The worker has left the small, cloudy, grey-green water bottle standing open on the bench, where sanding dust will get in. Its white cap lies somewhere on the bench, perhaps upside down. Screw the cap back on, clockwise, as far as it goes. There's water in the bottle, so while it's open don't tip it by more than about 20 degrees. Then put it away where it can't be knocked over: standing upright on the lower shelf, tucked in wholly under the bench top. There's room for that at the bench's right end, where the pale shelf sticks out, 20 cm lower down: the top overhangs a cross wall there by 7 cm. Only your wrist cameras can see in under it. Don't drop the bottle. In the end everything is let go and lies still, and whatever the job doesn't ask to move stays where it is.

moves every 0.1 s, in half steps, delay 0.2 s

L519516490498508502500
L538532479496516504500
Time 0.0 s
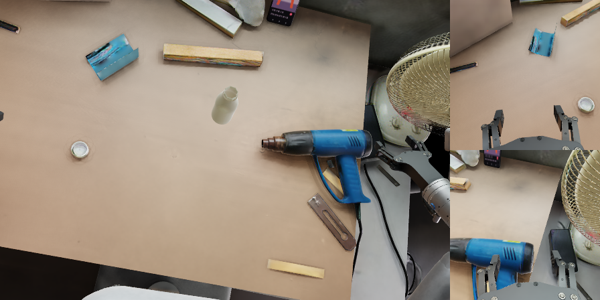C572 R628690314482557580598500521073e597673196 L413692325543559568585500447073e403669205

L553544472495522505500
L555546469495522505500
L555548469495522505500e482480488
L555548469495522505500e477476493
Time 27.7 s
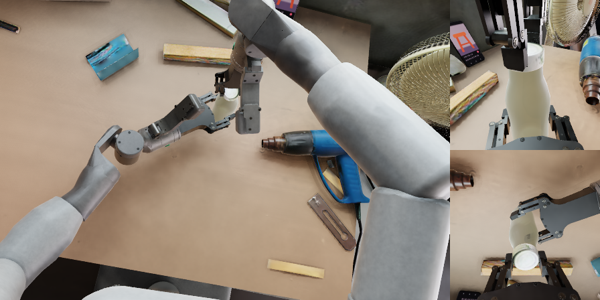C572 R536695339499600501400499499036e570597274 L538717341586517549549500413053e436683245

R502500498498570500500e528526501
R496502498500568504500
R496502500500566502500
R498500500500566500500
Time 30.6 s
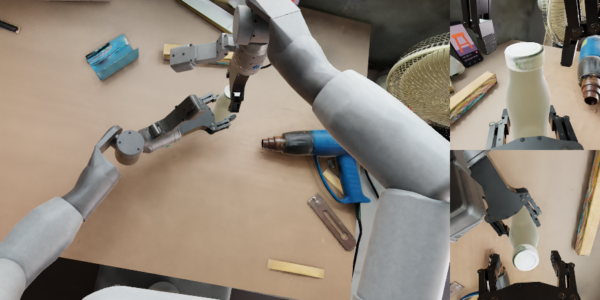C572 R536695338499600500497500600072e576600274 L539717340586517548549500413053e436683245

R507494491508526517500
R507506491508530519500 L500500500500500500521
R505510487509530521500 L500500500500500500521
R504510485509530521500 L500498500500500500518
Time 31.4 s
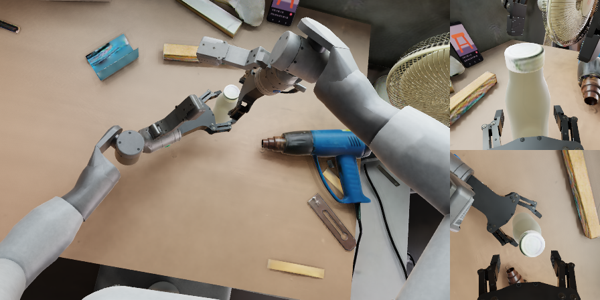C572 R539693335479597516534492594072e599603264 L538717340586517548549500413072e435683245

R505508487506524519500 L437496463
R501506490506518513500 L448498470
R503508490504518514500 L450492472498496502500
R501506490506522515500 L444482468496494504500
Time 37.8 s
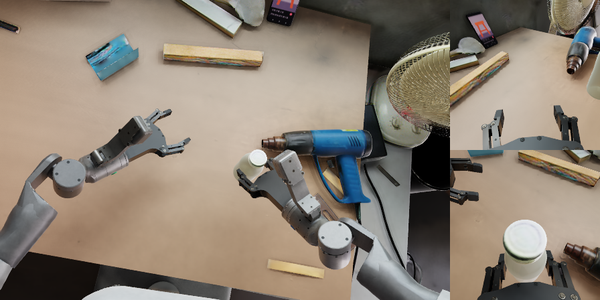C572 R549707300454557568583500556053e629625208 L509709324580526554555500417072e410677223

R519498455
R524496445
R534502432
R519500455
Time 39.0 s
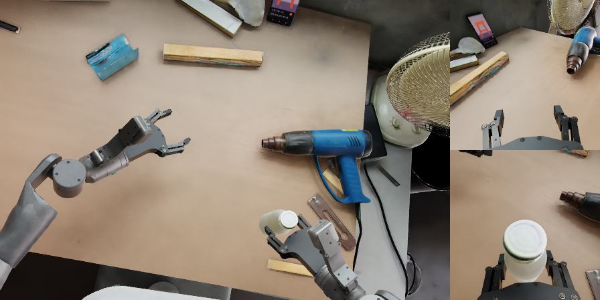C572 R564707268455557569584500555053e628606187 L509709324580526554555500417072e410677223

R521502455498506500490e496472500
R526500445500506500490
R534504430498508500490
R523504453498506500490
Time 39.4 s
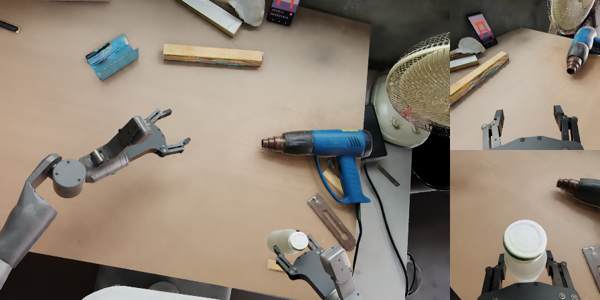C572 R569707258457556571585499552053e627600185 L509709324580526554555500417072e410677223

R521502453498508500490
R526498445500510500490
R532504428498510498490
R521504453498506500490
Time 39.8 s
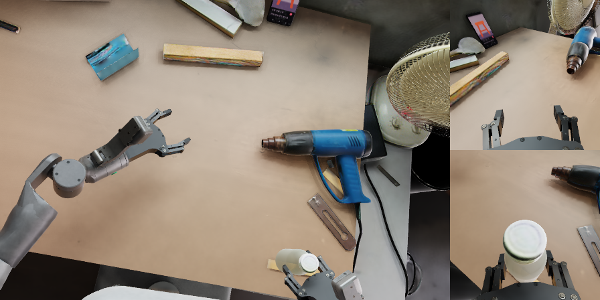C572 R574707247461556573588500547053e626596184 L509709324580526554555500417072e410677223

R521502453498508500490
R526498445500512500490
R532504430498512500490e504502514
R521504453498508500490e506504513
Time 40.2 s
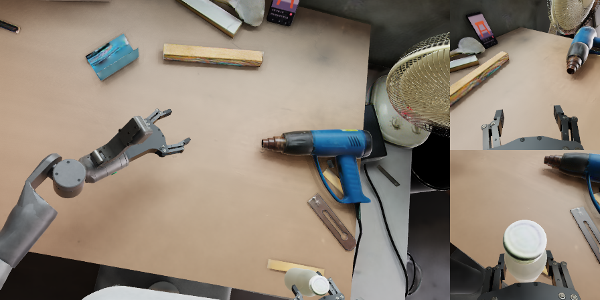C572 R579707237465557575591500542053e625594184 L509709324580526554555500417072e410677223

R516504452498508500490
R522500445500510500490
R528504428498512500490
R517502454498508500490
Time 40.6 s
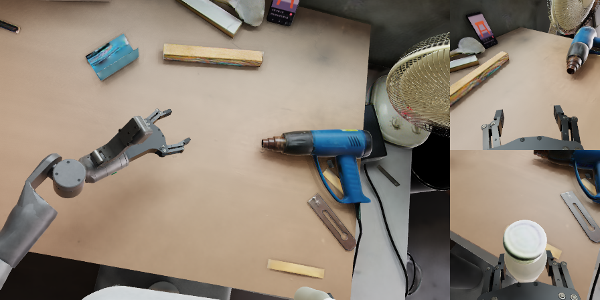C572 R584707226471557577594499535053e626595185 L509709324580526554555500417072e410677223

R517518460498508500490
R525530457500514502490
R525540443498516502490e518586532
R517554460500514502490e512598535
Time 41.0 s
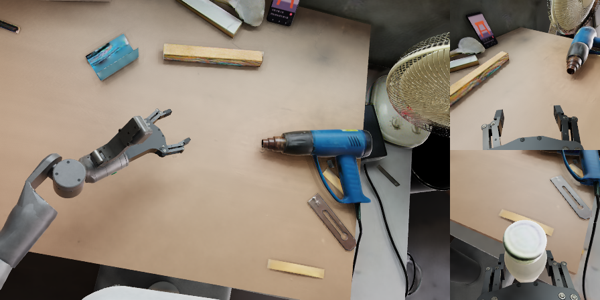C572 R589710216478557579596499528053e627601186 L509709324580526554555500417072e410677223

R509568473498514502490
R508572479498514502490
R505544487498508502490
R503546494500508500490
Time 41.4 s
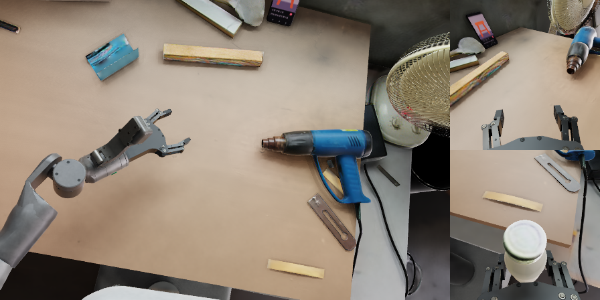C572 R594721209487557581599499516053e629619191 L509709324580526554555500417072e410677223

R513560492500514500490
R509572491500516502490
R507546491500510500490
R503540492500508502490
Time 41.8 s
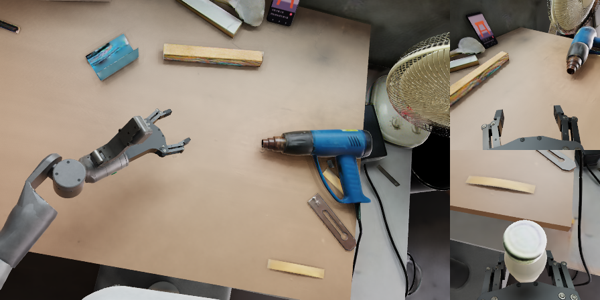C572 R596730207492557582600500509053e627630192 L509709324580526554555500417072e410677223

R511544493500510500490e477502426
R511540491502510502490e472502419
R516534486500510500490e474504435
R516528486500510498490
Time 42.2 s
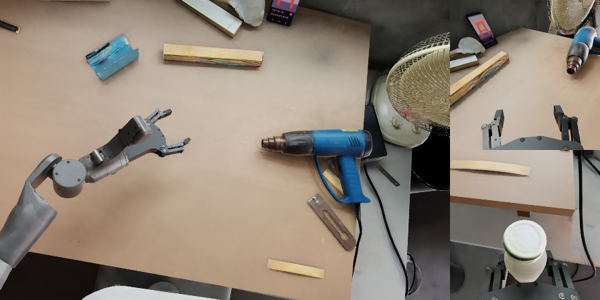C572 R596741207498557582600501503053e623636183 L509709324580526554555500417072e410677223

R507516495
R504512500
R506514499500504500490
R506514499
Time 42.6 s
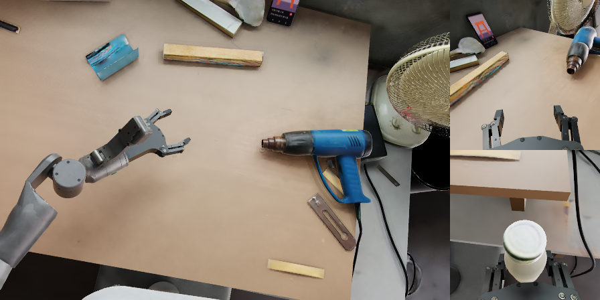C572 R598746204501557582600500498053e619638174 L509709324580526554555500417072e410677223

R504514500
R504514500500504500490
R504514502
R502508502
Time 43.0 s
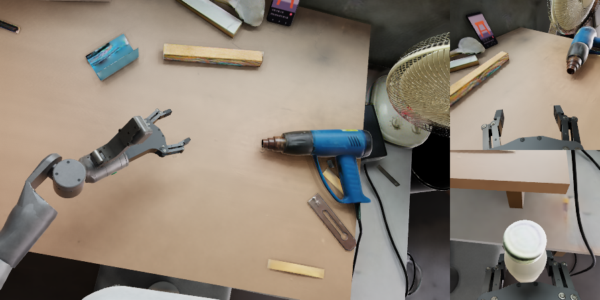C572 R599749204503558582600500496053e617639172 L509709324580526554555500417072e410677223

R504502504
R502498504
hold
hold
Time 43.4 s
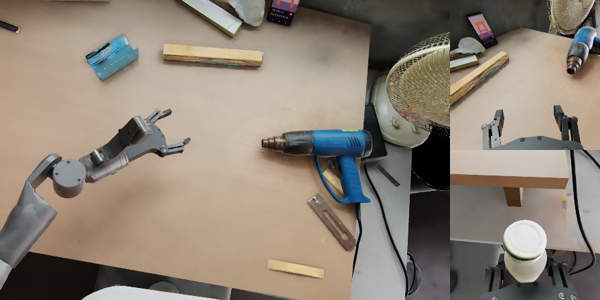C572 R599750204504558581600500495053e616640171 L509709324580526554555500417072e410677223

hold
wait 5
R516520514
R531540527
R538544546
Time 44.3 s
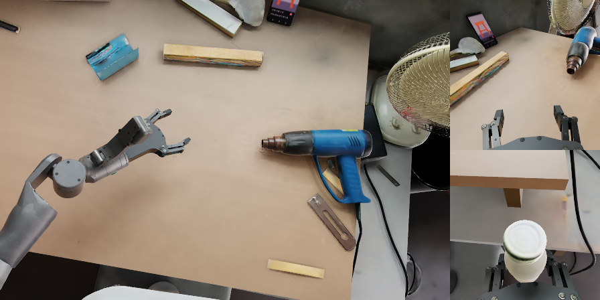C572 R600751204504558581600501495053e616641172 L509709324580526554555500417072e410677223

R533538555502498498490
R524528548e492516499
R514514555e497502494
R509502563
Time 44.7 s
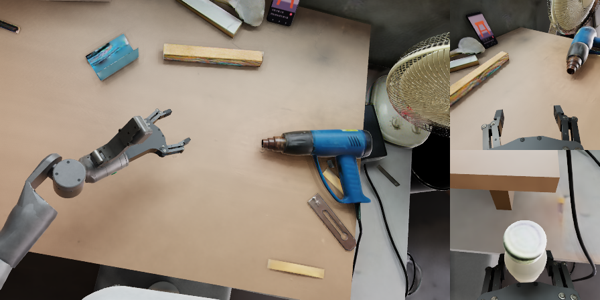C572 R606759213503558582600500496053e615645174 L509709324580526554555500417072e410677223

R506496554
R507496558
R506500566
R505496560e502496500
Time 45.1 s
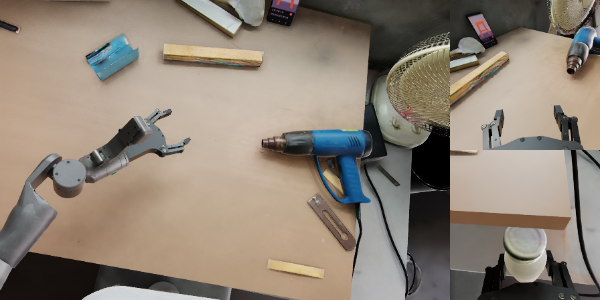C572 R607760222504558582600500496053e615645174 L509709324580526554555500417072e410677223

R504496552e499498494
R505498542
R499498540
R500498536
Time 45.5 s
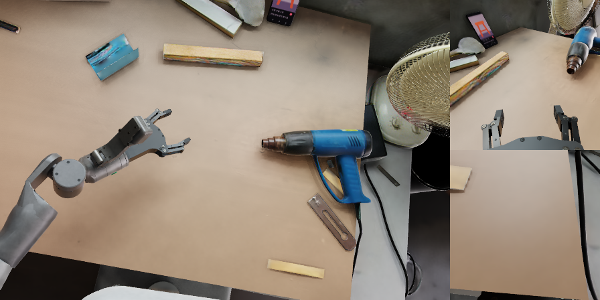C572 R608760233504558581600499496053e616644176 L509709324580526554555500417072e410677223

R503496524
R504498520
R504502518
R504502520
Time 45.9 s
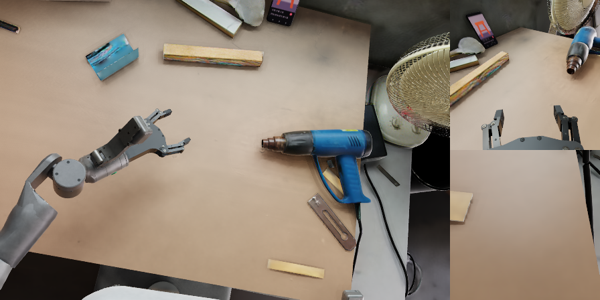C572 R608760239504558582600500496053e617644177 L509709324580526554555500417072e410677223

R504502518
R502508514
R501512510
R503512506
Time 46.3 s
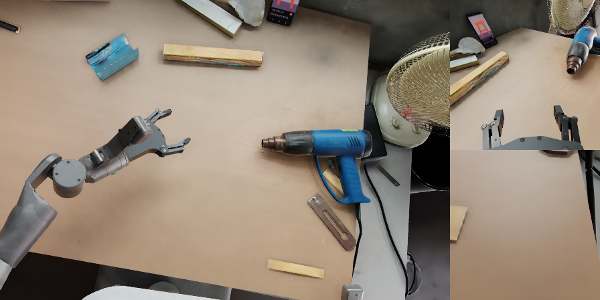C572 R608761242504558582600500496053e617645177 L509709324580526554555500417072e410677223

R504506504e491508491
R504504502e493504491
R504504498
R502504498
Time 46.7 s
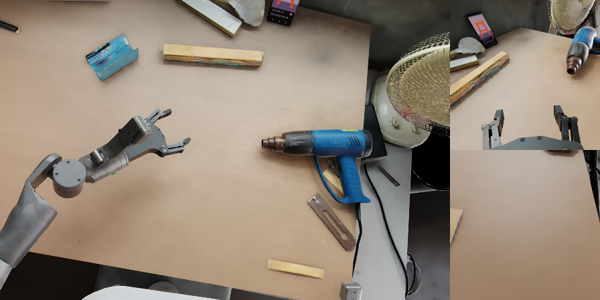C572 R608762243503557582600500496053e615647177 L509709324580526554555500417072e410677223

R502504498
R502504498
R502504498
R502504498
R502504498
R502504498
R502504498
R502504498
R502504498
R502504498500500500521
R502504498500500500521
R502502498498500500518
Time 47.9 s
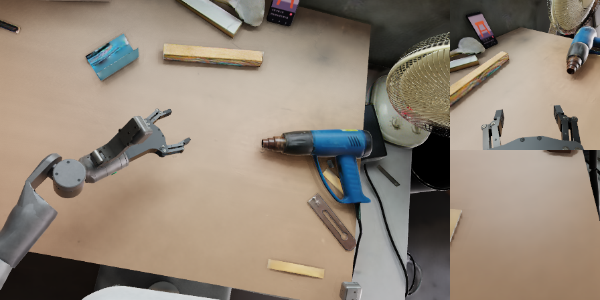C572 R608762243503557582600500496054e615647176 L509709324580526554555500417072e410677223

hold
hold
hold
hold
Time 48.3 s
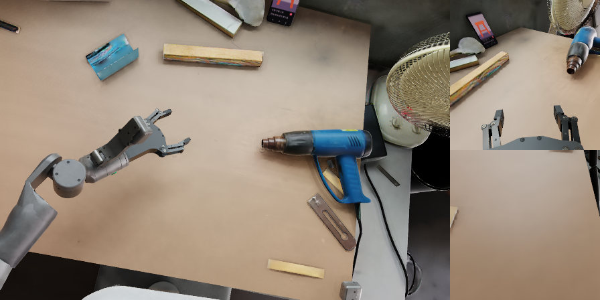C572 R608763243504557582600500496072e615647176 L509709324580526554555500417072e410677223

R501492474
R498484450
R498480432
R493480426
R493480424
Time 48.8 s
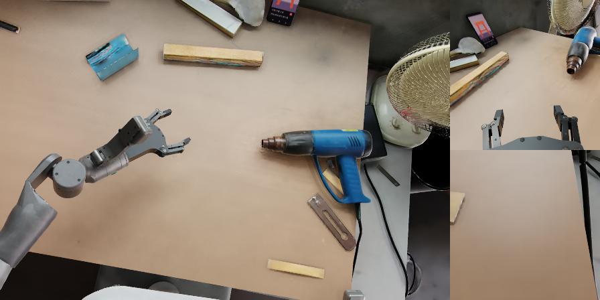C572 R608760238504557582600500495072e615645175 L509709324580526554555500417072e410677223

R493482424e492480469
R495482424e490480465
R497480424
R498488450
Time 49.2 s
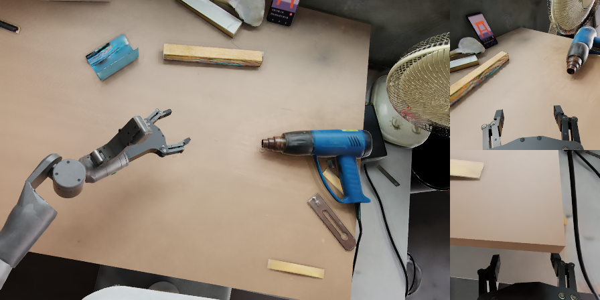C572 R608756224503557582600500496072e616640171 L509709324580526554555500417072e410677223

R497492458
R497488458
R497490454e484490470
R495492460e480490466
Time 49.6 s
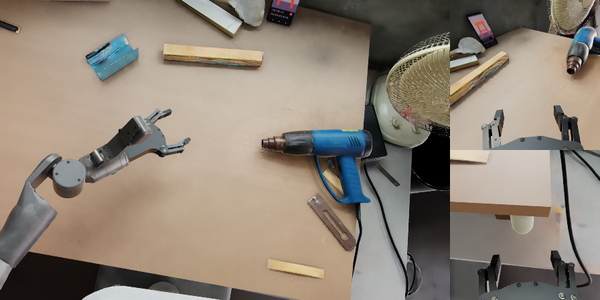C572 R607753215503557582600500496072e615638168 L509709324580526554555500417072e410677223

R500494468
R502496482
R498496486
R498496486e486496480
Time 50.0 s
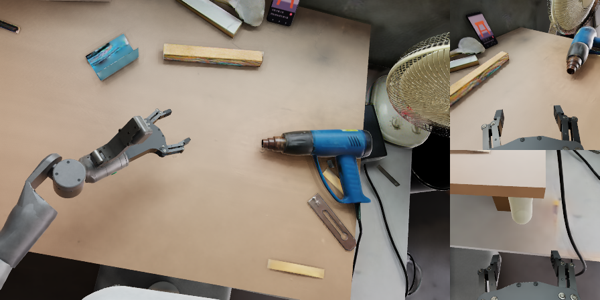C572 R607751207504557582600500496072e612636163 L509709324580526554555500417072e410677223

R498496484e483494476
R502496482
R500496482
R498496484
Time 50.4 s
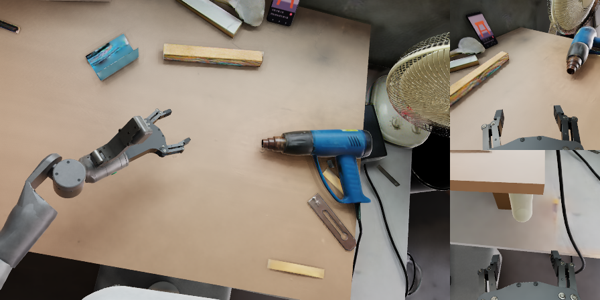C572 R607750205503557582600500496072e610635160 L509709324580526554555500417072e410677223

R499498492e486498484
Re488498485
hold
hold
